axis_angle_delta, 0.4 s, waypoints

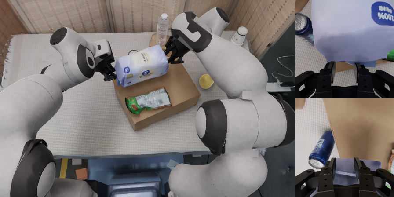R 578 -160 233, 4 53 -85, -95 -24 -19, 30. L 494 79 243, 11 -41 -90, -96 -28 1, 30. Camera -17 -47 1121, 40 -2 -92, -2 -100 2

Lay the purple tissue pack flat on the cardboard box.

right position: 1.9 -2.8 1.6; rotation: 0.45 0.34 0.83 3.4; gripper: 3.0
left position: 3.6 -7.9 1.1; rotation: -0.96 0.05 -0.28 1.7; gripper: 3.0
